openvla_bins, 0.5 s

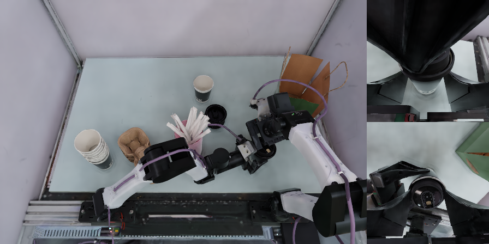R 292 71 912, -11 16 98, 93 -34 16, 71. L 293 116 957, 93 -34 11, 35 80 -48, 76. Camera 957, -3 -50 -86

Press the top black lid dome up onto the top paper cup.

128 128 128 128 129 128 205 128 127 128 128 129 129 255
